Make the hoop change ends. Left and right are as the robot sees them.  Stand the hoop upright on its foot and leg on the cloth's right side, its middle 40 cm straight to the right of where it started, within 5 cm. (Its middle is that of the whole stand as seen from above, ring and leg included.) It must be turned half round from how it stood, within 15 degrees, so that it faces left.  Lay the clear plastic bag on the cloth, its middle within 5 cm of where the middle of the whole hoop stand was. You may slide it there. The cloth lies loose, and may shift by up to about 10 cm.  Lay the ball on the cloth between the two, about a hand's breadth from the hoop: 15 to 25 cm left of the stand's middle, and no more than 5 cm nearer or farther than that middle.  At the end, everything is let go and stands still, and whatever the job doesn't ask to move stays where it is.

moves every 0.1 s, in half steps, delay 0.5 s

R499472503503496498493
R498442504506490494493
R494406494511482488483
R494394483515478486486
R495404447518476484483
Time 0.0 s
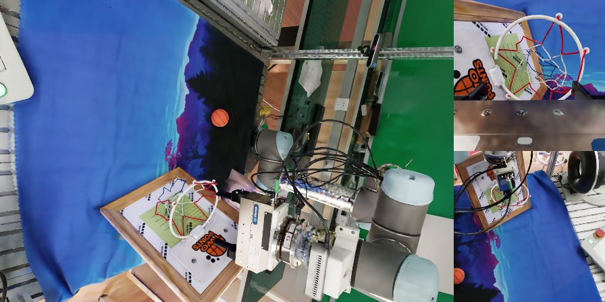C644 R593582169493600494481493402107

R497424421518474484490
R498460392516476485489
R499482387515478486493
R502500402511484488493
R500500422509488492500
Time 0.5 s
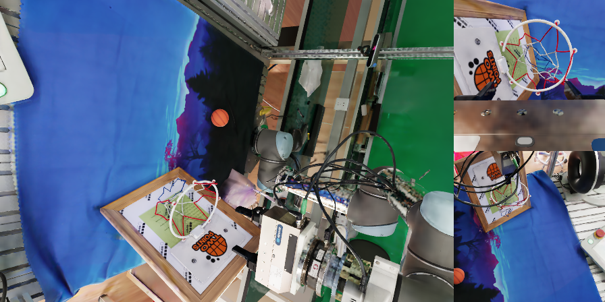C644 R593566168500600501491501400087

R500502460505494497500
R500500481
hold
hold
hold
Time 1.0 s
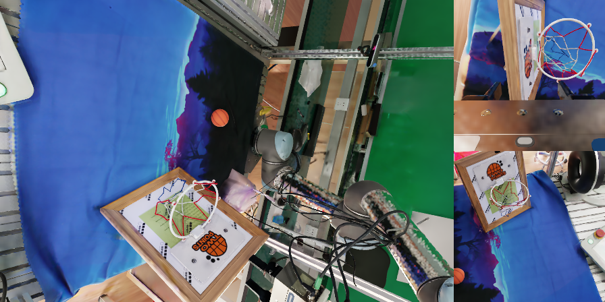C644 R593558146510599513509513401071

R501510502504500500493
R503522505508500497493
R503532505511502498500
R503524505509502499500
R503524505509500499492
R503524505511500498492
R503528505511500498495
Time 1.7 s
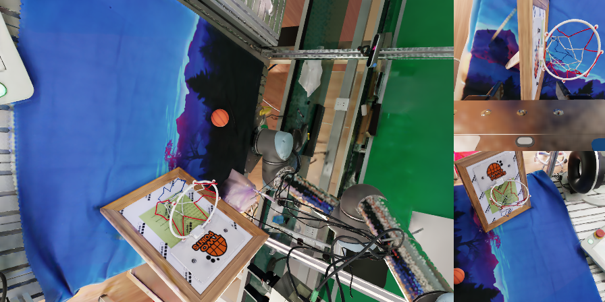C644 R593559142511598516511515402068

R503526505512502500500
R502518503507500500500
R502516503507500500494
R502514503504500500494
R504518502506500498500
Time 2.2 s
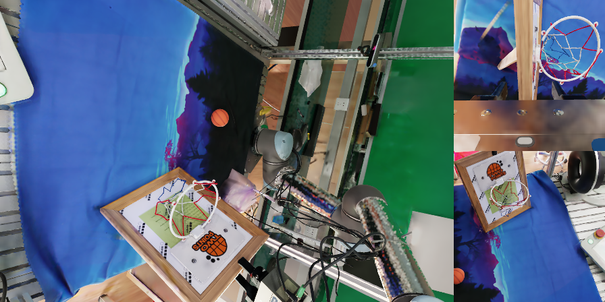C644 R593566143513596524511523403057

R504516502507500500500
R501516502507500500500
R501510502
R501502502502500499460
R500502500500500500460
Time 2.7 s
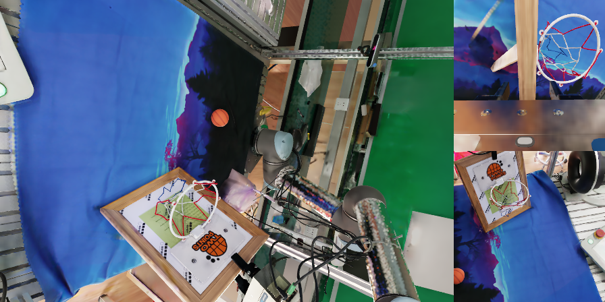C644 R594571144514594530510529405051

R500500500500500500463
R500500500500500500482
R500500500500500500484
R500500500500500500484
R499500498500500500484
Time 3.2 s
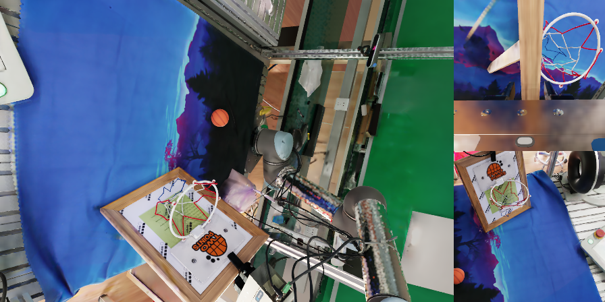C644 R594574145514593533510532406028

R503494501
R508486502499500503490
R513472506499500506490
R519460507498500508490
R513468506499500506490
R507484503
hold
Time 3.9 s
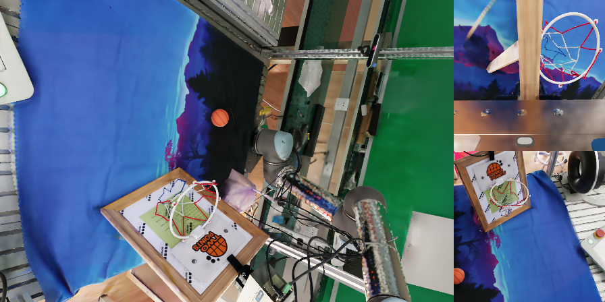C644 R594574145514593533510532406017

hold
hold
hold
R510498512500492500490
R518498522500482500490
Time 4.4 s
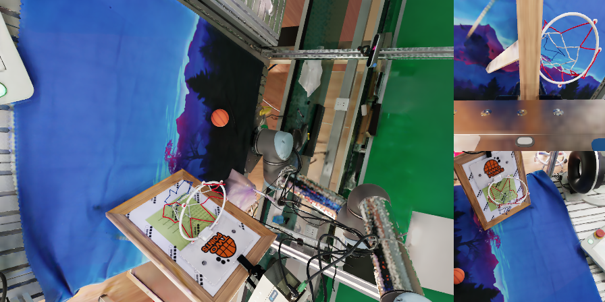C644 R597568145511594533509532406017

R531498542501468502490
R538496552501458502490
R547496567501450502490
R549496571501446502490
R550498579504444502490
R549498580504442502490
R546498584504442502490
R546498584501442502490
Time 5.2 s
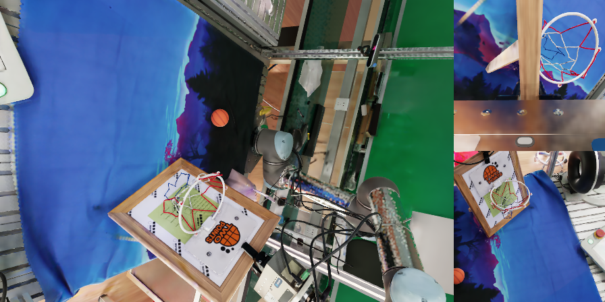C644 R601569152505594534525532409017

R543498586503444501490
R541500588503444501490
R535500589504444502490
R533500590504442502490
R529498591506442501490
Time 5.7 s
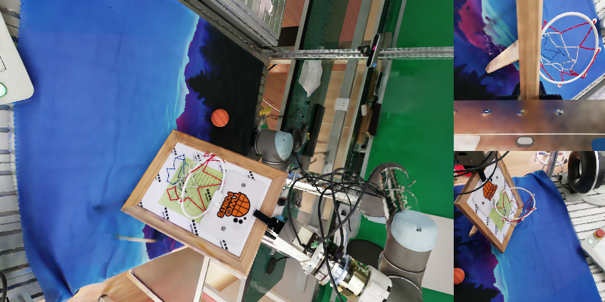C644 R613568171487593534565534432017

R529498591506442501490
R523498592504444500490
R520498591504444500490
R513498591504444500490
R512500590504442500490
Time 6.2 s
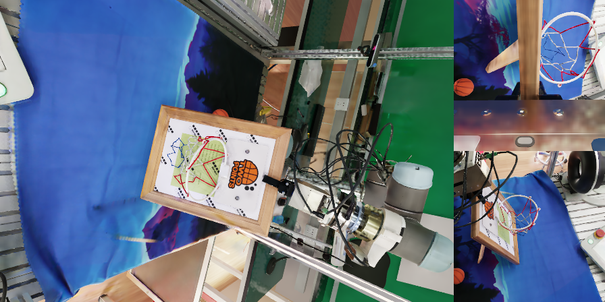C644 R621568189474592528586535463017

R507500590504442500490
R506498591503442498490
R500498590503444498490
R497498589503444498490
R495500589503444498490
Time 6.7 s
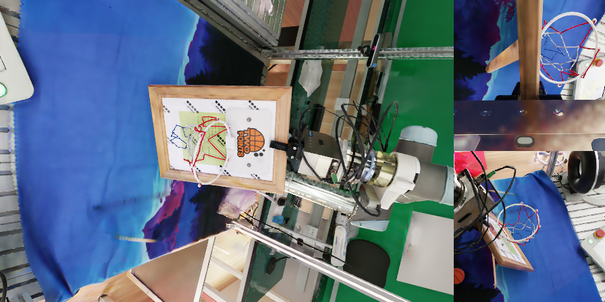C644 R626568210464592517593536506017

R494498587503442498490
R489500587503442498490
R487500584502442499490
R486502582501444497490
R485502581501442497490
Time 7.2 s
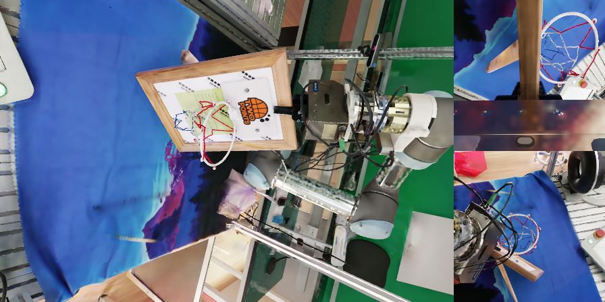C644 R627568230461592502582534547017

R483504577501444497490
R483506577501442497490
R479506572501444497490
R479508572501442497490
R481508559499450498490
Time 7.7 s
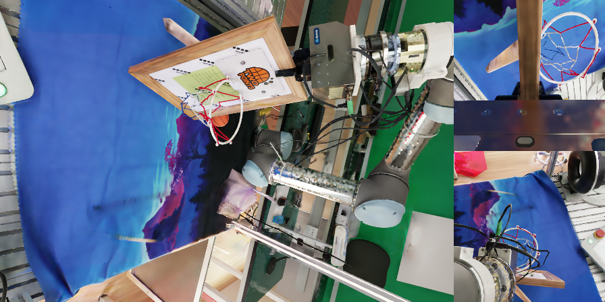C644 R625568249465593487553531579017

R483508551499454498490
R486508535499468498490
R489508528500474500490
R491516515499488498490
R491522513496494498490
